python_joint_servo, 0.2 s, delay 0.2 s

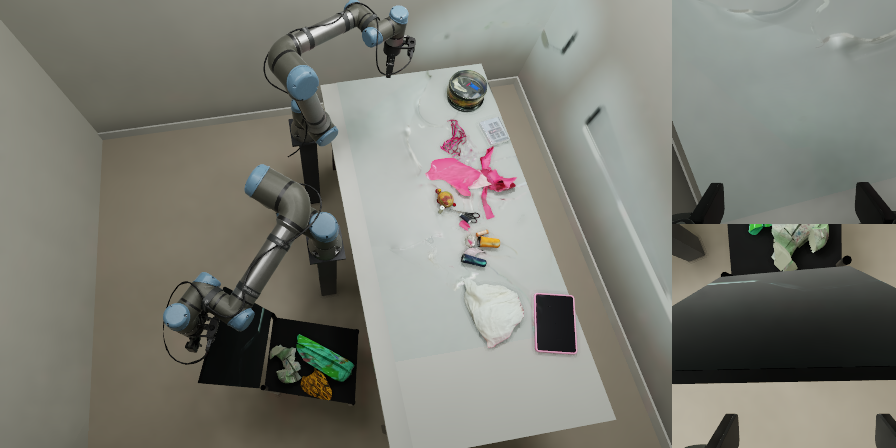R joints -221 -104 -86 -80 88 -112, -493 -661 258, 0 0 -100, -33 -94 1, 87. L joints -63 -77 -107 -87 92 43, 406 376 299, -1 0 -100, -28 -96 0, 88. Camera -65 -995 1866, 6 39 -92, 99 -16 0
right.servo_j([-3.866, -1.817, -1.501, -1.395, 1.544, -1.960])
right.gripper.move(0.087)
left.servo_j([-1.094, -1.340, -1.872, -1.511, 1.602, 0.753])
left.gripper.move(0.088)

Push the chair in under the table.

right.servo_j([-3.859, -1.828, -1.561, -1.326, 1.544, -1.953])
right.gripper.move(0.088)
